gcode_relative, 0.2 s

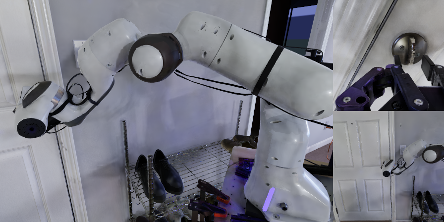R 938 46 251, 84 -54 6, 49 72 -49, 35. Camera 86 527 471, 39 -86 -34, -91 -41 0

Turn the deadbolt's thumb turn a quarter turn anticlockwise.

G91 G1 X5.1 Y-3.1 Z0.0 A-0.1 B0.1 C0.1 S35.5
